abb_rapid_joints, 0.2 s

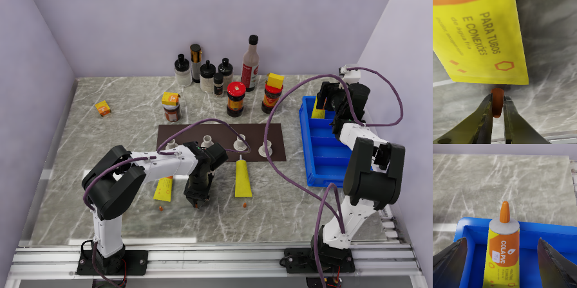R joints -15 103 62 25 -15 -4, 515 -392 162, 97 2 -26, 2 -100 0, 60. L joints -50 108 69 -51 0 -34, 181 58 17, -1 -1 -100, -27 -96 1, 12. Camera -181 1 957, 53 -1 -85, -1 -100 0
T_ROB_R: MoveAbsJ [-14.5,103.3,61.9,24.9,-14.7,-3.7], vmax, fine, tool0;
T_ROB_R: g_MoveTo 59.9;
T_ROB_L: MoveAbsJ [-49.6,108.3,68.9,-51.0,0.1,-34.2], vmax, fine, tool0;
T_ROB_L: g_MoveTo 11.5;

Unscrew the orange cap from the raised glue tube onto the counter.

T_ROB_R: MoveAbsJ [-14.5,103.3,61.9,24.5,-14.9,-4.0], vmax, fine, tool0;
T_ROB_R: g_MoveTo 59.3;
T_ROB_L: MoveAbsJ [-49.6,108.4,68.9,-51.0,0.1,-34.2], vmax, fine, tool0;
T_ROB_L: g_MoveTo 48.1;
